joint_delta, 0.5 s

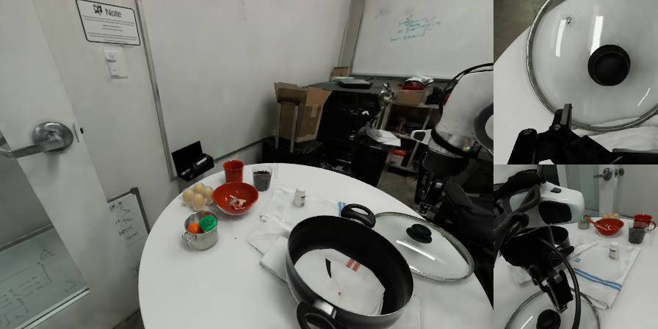R joints -33 25 2 -145 -7 171 -23, 389 -218 122, 0 0 -100, 4 100 0, 84. Camera 515 431 480, 51 -72 -46, -81 -58 1

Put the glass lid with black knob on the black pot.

R489465502453498512499499
